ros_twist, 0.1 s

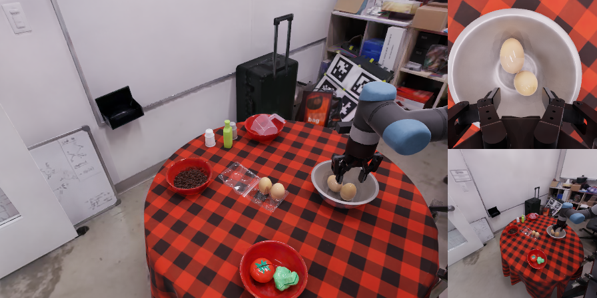R 505 -174 95, 0 0 -100, -62 -78 0, 58. Camera 266 503 712, 61 -49 -62, -65 -76 -4

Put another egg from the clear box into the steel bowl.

twist: {linear: {x: 0.137, y: 0.146, z: 0.010}, angular: {x: 0.00, y: 0.00, z: 1.17}}
gripper: {position: 0.058}
